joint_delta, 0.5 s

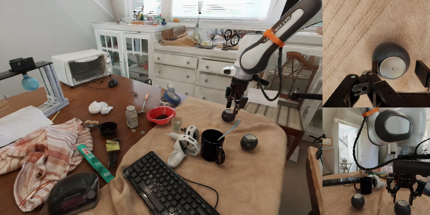R joints -45 17 14 -134 -2 151 -71, 458 -245 68, 4 6 -100, -66 75 2, 60. Camera 382 544 503, 45 -73 -51, -85 -52 0

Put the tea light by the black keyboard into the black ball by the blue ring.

R499489503505504487498501
